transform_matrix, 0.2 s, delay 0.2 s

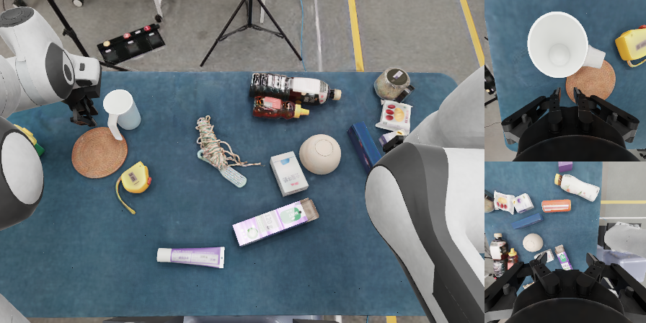R 323 -249 297, -4 0 -100, -100 1 4, 85. L 577 429 68, -7 -1 -100, -98 -17 7, 30. Camera 160 0 844, 36 1 -93, 5 -100 1
right matrix: -0.005 -0.999 -0.038 0.323 -1.000 0.005 -0.004 -0.249 0.004 0.038 -0.999 0.297; gripper: 0.085
left matrix: 0.169 -0.983 -0.067 0.577 -0.986 -0.169 -0.012 0.429 0.000 0.068 -0.998 0.068; gripper: 0.030

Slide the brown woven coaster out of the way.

left matrix: 0.169 -0.983 -0.067 0.575 -0.986 -0.169 -0.009 0.429 -0.002 0.068 -0.998 0.017
